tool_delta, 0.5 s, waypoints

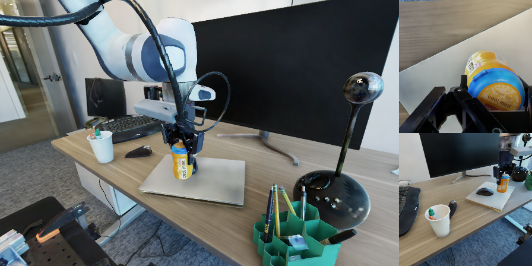R -57 274 491, -3 100 -1, -78 -1 63, 58. Camera 383, -1 37 93, 100 3 0

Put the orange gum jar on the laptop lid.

R505500520501497502459
